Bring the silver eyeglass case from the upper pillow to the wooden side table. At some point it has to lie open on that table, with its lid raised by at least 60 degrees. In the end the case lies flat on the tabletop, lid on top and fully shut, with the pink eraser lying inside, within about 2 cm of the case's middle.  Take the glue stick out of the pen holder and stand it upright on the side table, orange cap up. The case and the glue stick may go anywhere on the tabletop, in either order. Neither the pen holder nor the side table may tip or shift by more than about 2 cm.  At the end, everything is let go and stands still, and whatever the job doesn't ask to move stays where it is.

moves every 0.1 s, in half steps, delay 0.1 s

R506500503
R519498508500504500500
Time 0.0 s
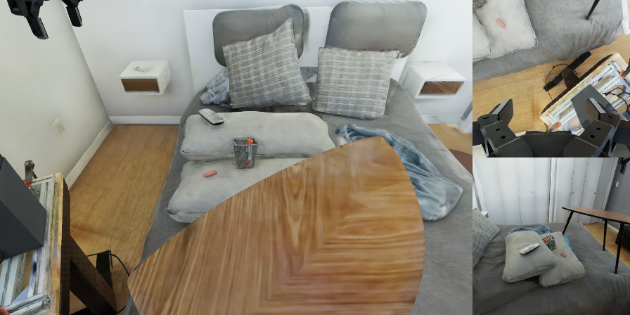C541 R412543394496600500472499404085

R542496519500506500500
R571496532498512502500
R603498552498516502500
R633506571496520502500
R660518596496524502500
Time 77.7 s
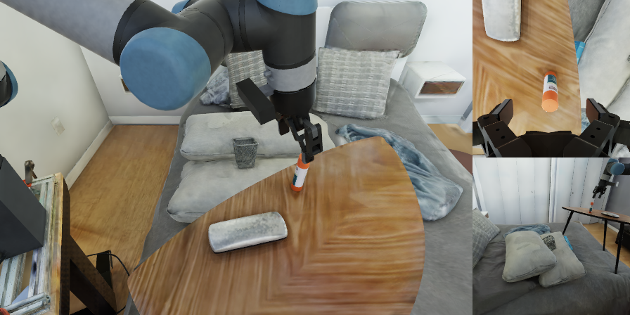C541 R532587354521597513463495593085

R496500498
hold
hold
hold
hold
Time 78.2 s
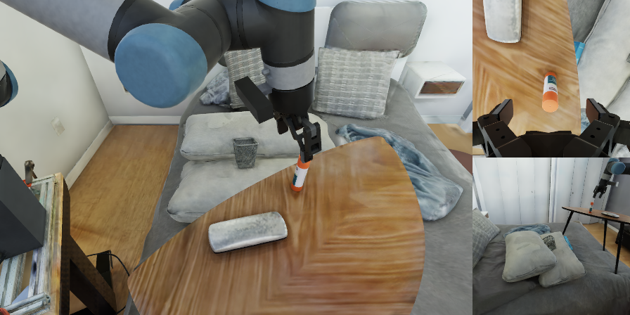C541 R531586353521597513463495593085

hold
hold
hold
hold
hold
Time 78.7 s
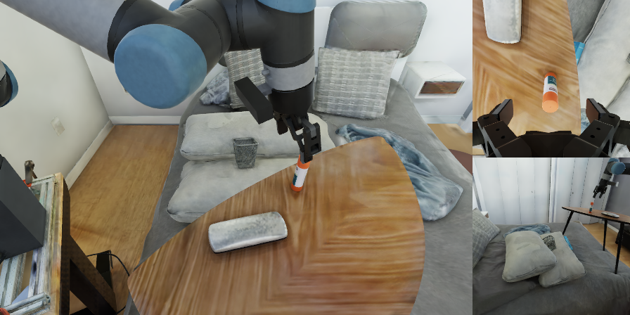C541 R531586353521597514463495593085

hold
hold
hold
hold
hold
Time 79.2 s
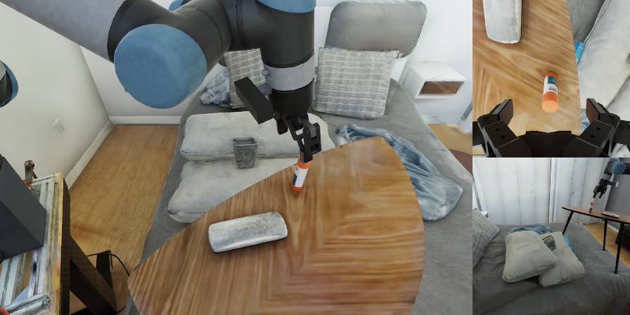C541 R531586353521597514463495593085

done
